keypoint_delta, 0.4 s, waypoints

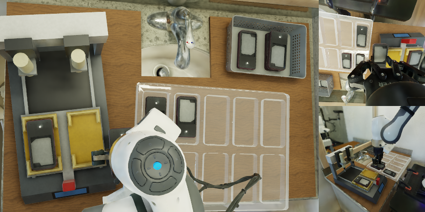R 93 734 -53, 1 100 -3, -100 1 -8, 54. Camera 868, 23 97 7, 97 -23 0

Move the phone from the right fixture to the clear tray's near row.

R657541433458500499538499512
